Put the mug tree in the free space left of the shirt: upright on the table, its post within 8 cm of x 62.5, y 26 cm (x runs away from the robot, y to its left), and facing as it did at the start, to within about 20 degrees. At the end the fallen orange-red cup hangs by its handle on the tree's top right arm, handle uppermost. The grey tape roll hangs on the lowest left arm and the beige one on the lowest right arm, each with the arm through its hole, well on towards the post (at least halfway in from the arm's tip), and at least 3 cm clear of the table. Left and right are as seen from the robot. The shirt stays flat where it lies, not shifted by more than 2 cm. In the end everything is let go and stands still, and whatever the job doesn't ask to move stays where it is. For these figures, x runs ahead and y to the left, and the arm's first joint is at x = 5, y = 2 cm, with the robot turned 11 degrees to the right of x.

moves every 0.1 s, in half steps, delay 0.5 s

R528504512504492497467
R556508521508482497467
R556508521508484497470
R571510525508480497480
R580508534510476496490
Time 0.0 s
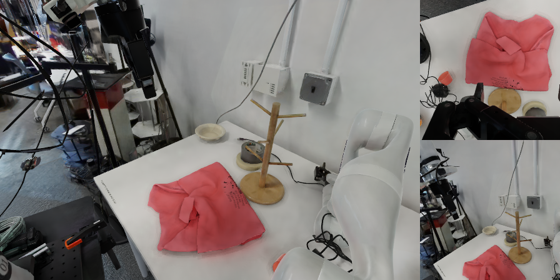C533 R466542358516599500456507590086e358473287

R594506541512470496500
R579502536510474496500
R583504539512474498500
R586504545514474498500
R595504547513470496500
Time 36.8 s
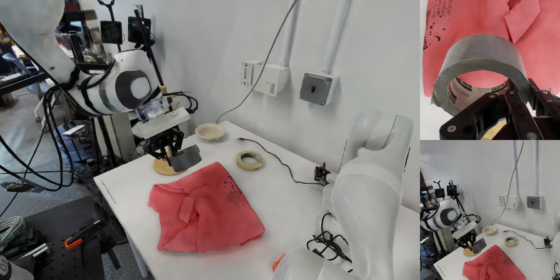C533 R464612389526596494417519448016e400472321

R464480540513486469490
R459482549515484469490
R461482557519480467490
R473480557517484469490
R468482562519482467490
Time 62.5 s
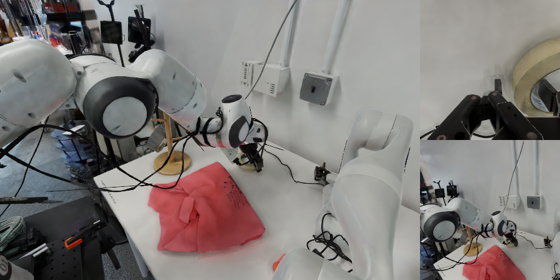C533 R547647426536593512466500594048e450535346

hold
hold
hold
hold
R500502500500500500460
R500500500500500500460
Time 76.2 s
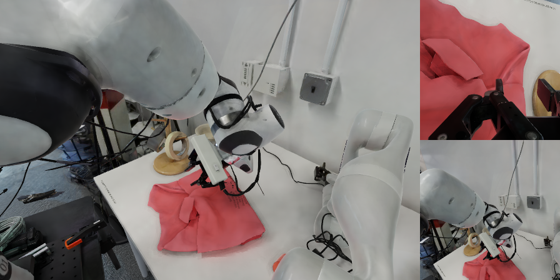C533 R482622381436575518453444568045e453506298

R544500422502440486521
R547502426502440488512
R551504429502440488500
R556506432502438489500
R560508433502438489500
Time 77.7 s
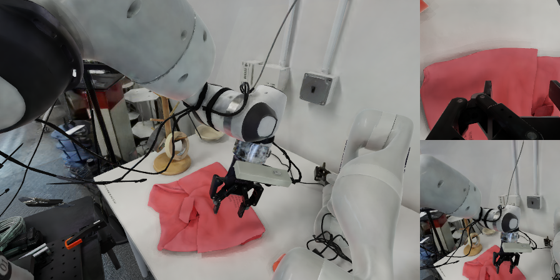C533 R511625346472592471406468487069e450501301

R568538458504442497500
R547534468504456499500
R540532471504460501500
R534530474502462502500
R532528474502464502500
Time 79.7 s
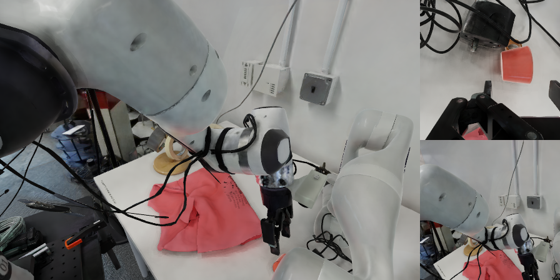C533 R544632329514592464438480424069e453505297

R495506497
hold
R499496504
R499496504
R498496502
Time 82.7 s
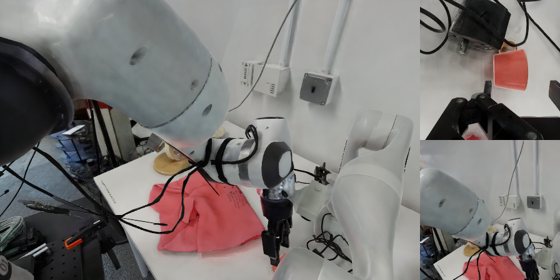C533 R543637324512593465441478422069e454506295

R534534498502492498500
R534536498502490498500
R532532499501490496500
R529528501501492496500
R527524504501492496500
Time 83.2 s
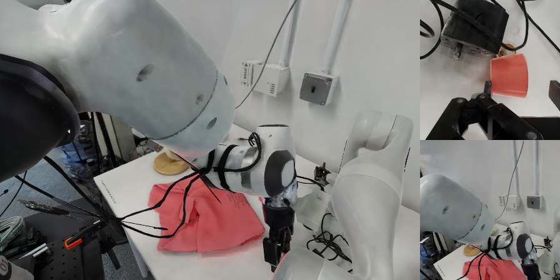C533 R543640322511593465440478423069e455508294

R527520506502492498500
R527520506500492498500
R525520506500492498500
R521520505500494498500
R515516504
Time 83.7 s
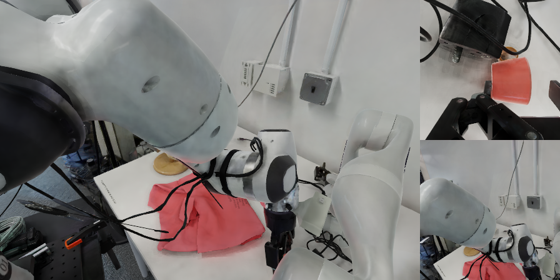C533 R544642321511593465441478422069e456510294

R510510500
R506502499
R502496500
R498494500
R496494501
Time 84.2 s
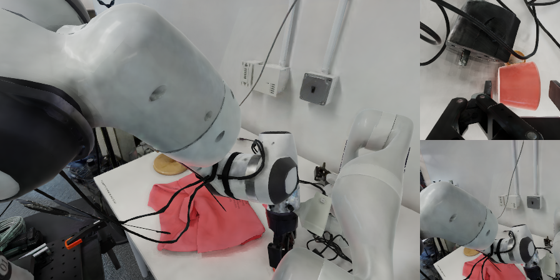C533 R547644322513593465443478421069e457512294

R494494501
R496494499
R496494499
R496494499
R496496499
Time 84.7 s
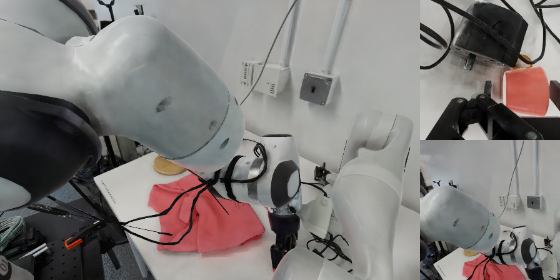C533 R548645322513593466443479420069e458514295

R496496499
R496496499
R496496499
R494496499
R494498499
R494498499
R492500499
R494500499
R496500499
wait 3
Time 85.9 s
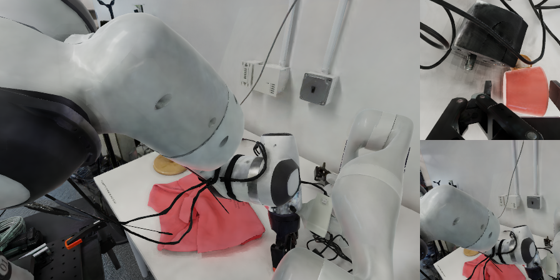C533 R548644322514593465444479420069e458513295

R498500498502502500460
R498500498502502500460
R498500498502502500460
R500500498502500500460
R500502500502500500460
R500502502502500500460
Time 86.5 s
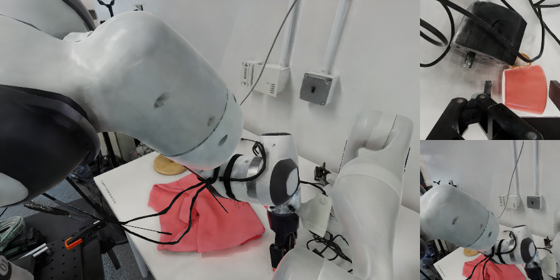C533 R548644322513593465444478420067e457513295

R501502504502500500460
R501502504502500500460
R501502504
hold
hold
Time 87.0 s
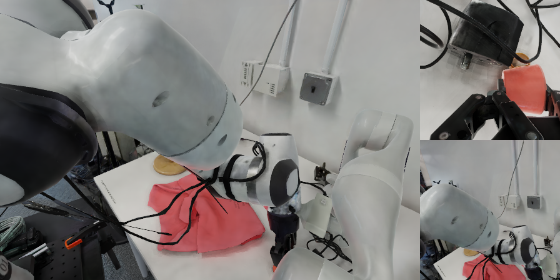C533 R548644321513593465443478421040e457513294

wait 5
R488480514
R476458528
R452434542496504501490
R433412551490508500490
R415416536480518499490
R400428518469528499490
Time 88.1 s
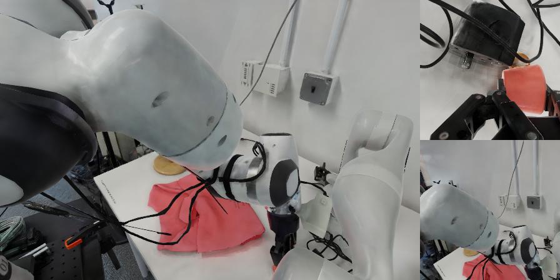C533 R548644322513593466443479420040e457512295

R417450503471526499490
R416464495469530497490
R417472487467534497490
R410474484463538498490
R407472487461540496490
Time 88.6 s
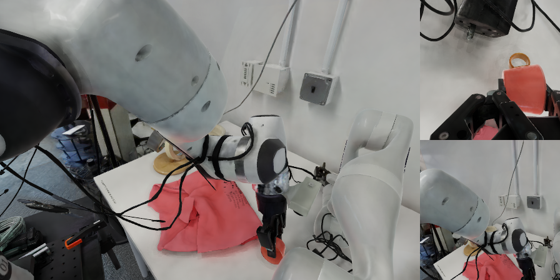C533 R539636330511593464439478424040e453505298

R407470491461542494490
R408468493461542494490
R408466493461542494490
R409466490461540496490
R410468492461540496490
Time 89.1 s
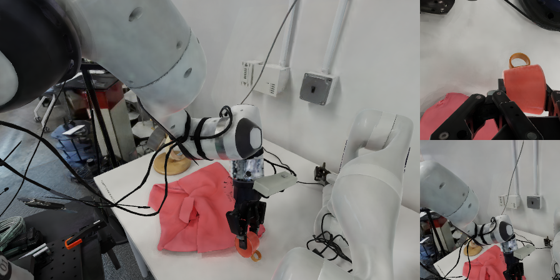C533 R521632330501585448425466443040e449500306

R410470494461540496490
R410474496461542496490
R409478499461542496490
R411480502461542498490
R414482504461542498490
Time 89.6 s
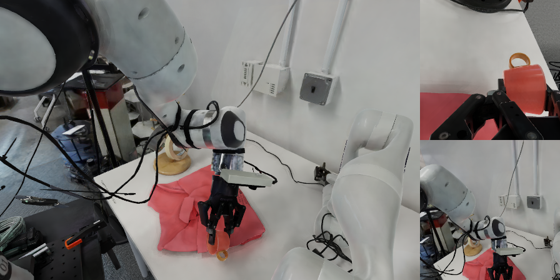C533 R502630330486572432413458474040e448500314

R423480511462542500490
R430478517460542502490
R442474528460542504490
R451472536462542506490
R463470545463542508490
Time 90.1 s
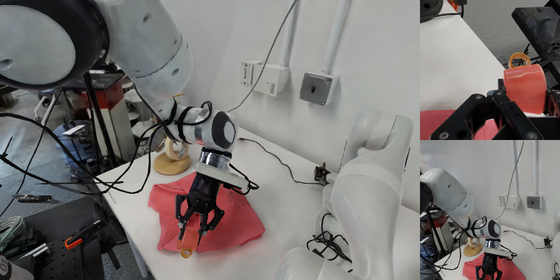C533 R482626328467557425410458508040e447501320

R470468552463542510490
R479464558463542512490
R488462565464542514490
R497460571464542516490
R506458576466542518490
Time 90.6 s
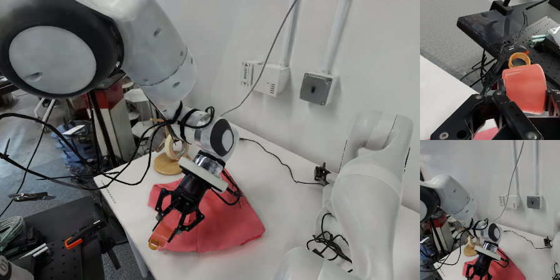C533 R467622330446541427417462540040e449506324

R515454583467542522490
R524452587469542523490
R533452592470540525490
R539452593472540525490
R538468569477526520490
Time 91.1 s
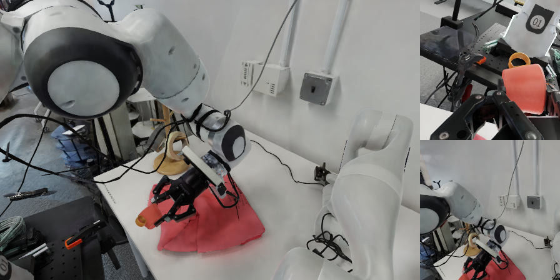C533 R460615339425524439434468568040e453515327

R540468569479526520490
R538464571477528522490
R532468558481520517490
R534466559481522519490
R535462563479524520490
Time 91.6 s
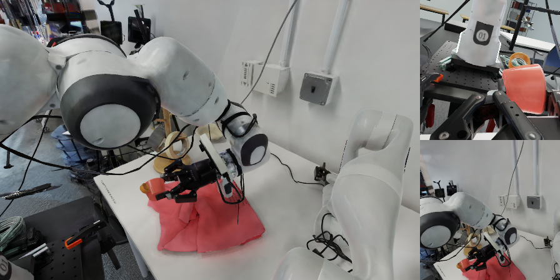C533 R461606354408506461461474588040e457528329

R528468550483520517490
R530466550483522519490
R533462551481524521490
R526466538485518519490
R529464540483520519490
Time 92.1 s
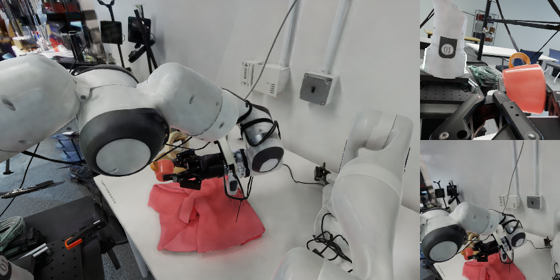C533 R465600367402494480482481596040e460539329

R528462548481524519490
R523470541484520517490
R520468547483524517490
R519462554481526519490
R511466543483522517490
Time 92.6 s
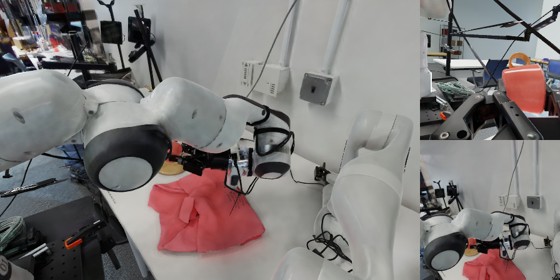C533 R469593380401484500502490599040e461544327

R510456547481524519490
R511450555481526519490
R505454544483520517490
R506450548483524517490
R505448554481526517490
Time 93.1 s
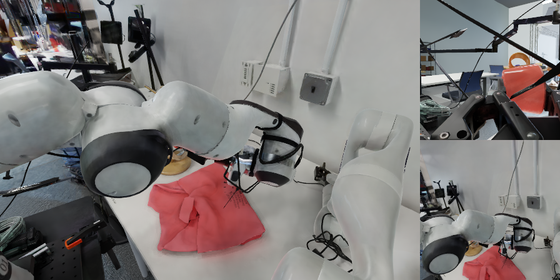C533 R475588391405476520521500598040e462544325

R501454542483522517490
R499454541484520517490
R496456537484520515490
R498458537486518514490
R493460532488516512490
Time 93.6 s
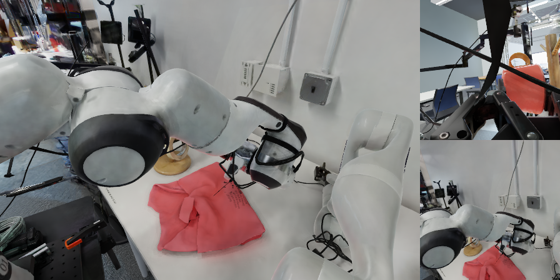C533 R479582402413470539537512592040e461536323

R492464526490512512490
R489468522491508510490
R489472518493506509490
R488474516495504509490
R488474516495504509490
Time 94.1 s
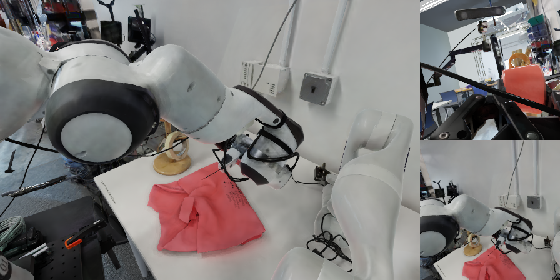C533 R483576411423468556551523583040e459526321

R488474516495504509490
R488474516497504507490
R487476510
R487478506
R486480502
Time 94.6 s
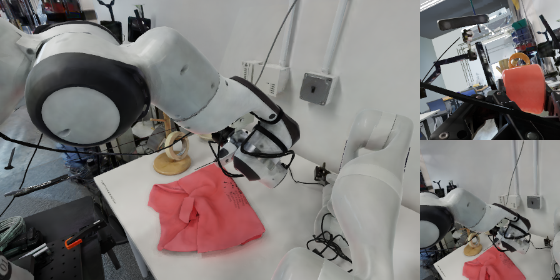C533 R484573415430468563556529577040e457520321

R486482500501494504490
R486484500501494504490
R486484500501494504490
R488484500
R489488498
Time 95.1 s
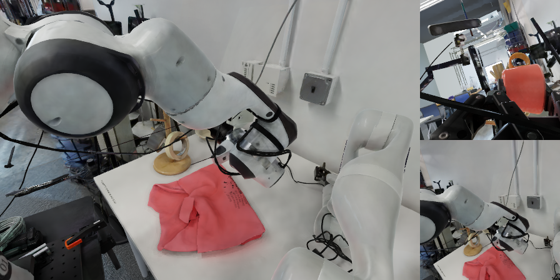C533 R484572417433468567559532574039e456517321

R493492497
R495498495
R497500494
R497502494
R497502494
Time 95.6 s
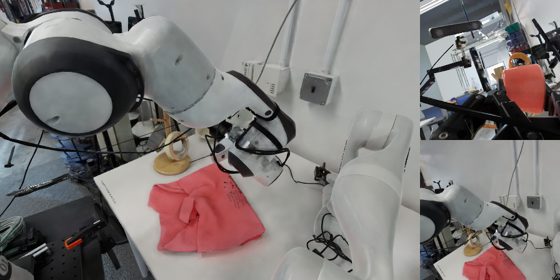C533 R483571418433467566557533575039e456517321

R497502494
R497502496
hold
hold
hold
hold
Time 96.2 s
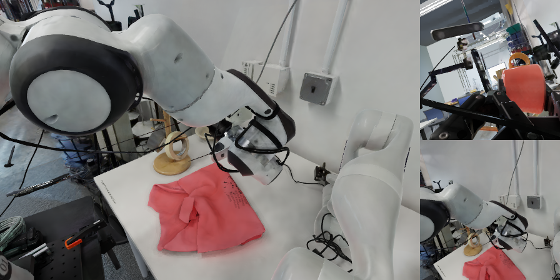C533 R483570417432467566557533575039e456516320

hold
R492500503
R483498507500502498490
R477502510
R472506513
R470510515
R471512519
R471516521499504496490
R471516523497504494490
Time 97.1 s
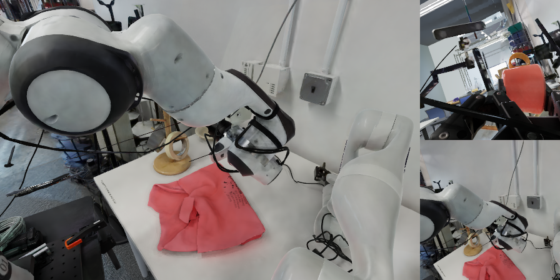C533 R481570417432466565556534576039e456516321

R474518525497504494490
R474518525497504494490
R470522529501504492490
R465526534504502489490
R461530537508500489490
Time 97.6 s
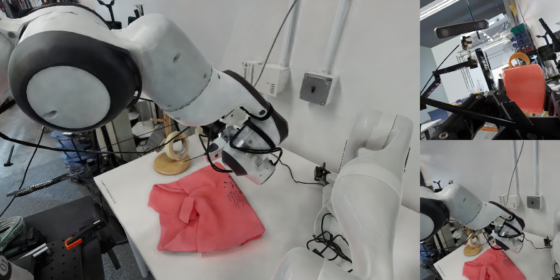C533 R477570418432465564555533577039e455515321

R461534537508500489490
R467536534508498489490
R478534528505500491490
R484534525505500491490
R488532524505500491490
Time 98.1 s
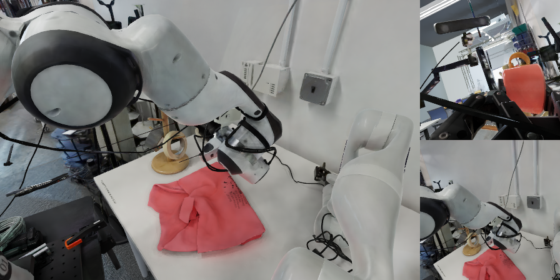C533 R474571420431464563555531578039e455515322

R488532524505500491490
R486534527507500491490
R486534529507500491490
R492532526505500493490
R496528525503500493490
